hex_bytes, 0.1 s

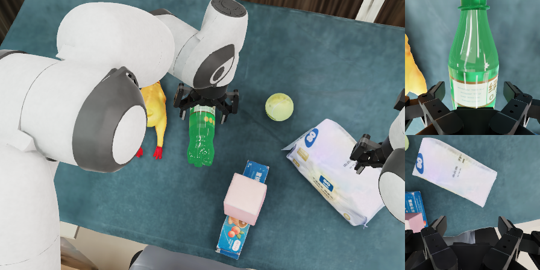R 319 793 304, 0 100 0, 89 0 -45, 75. L 0 1008 540, -15 97 -19, 99 14 -4, 85. Camera 1037, 0 90 44, 100 0 0

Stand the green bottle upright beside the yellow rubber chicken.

8008008008008008001DF7FA8028008057F98000C2
